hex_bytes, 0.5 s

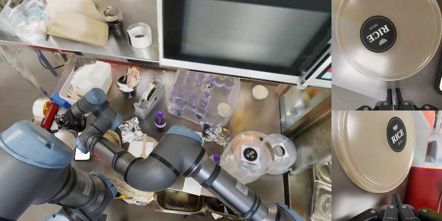R -509 1020 429, -74 66 -17, -65 -75 -12, 0. L -478 1015 255, 2 100 0, 98 -2 19, 8. Camera 1040, 0 89 45, 100 0 0

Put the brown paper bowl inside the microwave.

A3E6FD49D90D815C14FF99209EF3257E89AA8E4E89
